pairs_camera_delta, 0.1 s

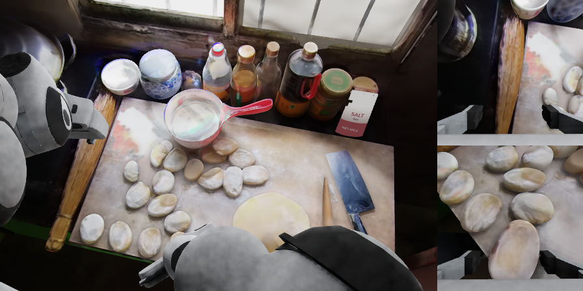R -94 261 841, -18 25 95, 84 -47 28, 78. L -359 -15 854, 0 45 89, 100 3 -2, 78. Camera 889, 0 -45 -89

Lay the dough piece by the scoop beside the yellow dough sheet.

R: position x=+7 y=-10 z=-23 rotation rx=+0.1 ry=+0.1 rz=-0.1 grip=-1 | L: rotation rx=+0.0 ry=+0.0 rz=+0.0
